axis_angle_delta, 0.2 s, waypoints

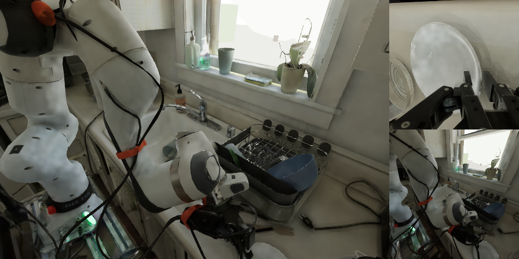R 268 -509 31, 1 -62 -79, -1 79 -62, 18. Camera 4 -594 575, 58 61 -54, 72 -69 0

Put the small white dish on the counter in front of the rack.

position: -0.1 0.8 0.8; rotation: 0.83 0.42 0.36 0.2; gripper: 1.7
